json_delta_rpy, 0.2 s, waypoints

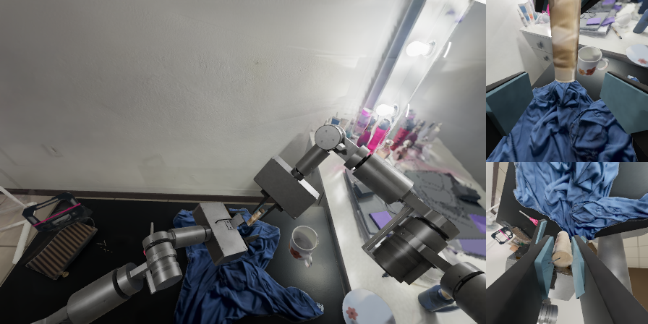R 433 -63 251, -21 57 -80, -63 -70 -33, 17. L 416 -21 197, 44 -67 -59, -87 -47 -12, 73. Base. Camera 78 -1 821, 69 -2 -72, -1 -100 1

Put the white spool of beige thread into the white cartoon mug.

{"right": {"position": {"x": 10.8, "y": -18.3, "z": 26.0}, "rotation": {"roll": 0.1, "pitch": -0.7, "yaw": -0.4}, "grip": 0.00}, "left": {"rotation": {"roll": 0.1, "pitch": -0.1, "yaw": 0.0}, "grip": 0.90}, "base": {"forward": -0.1, "left": -0.1, "turn_left": 0.0}}
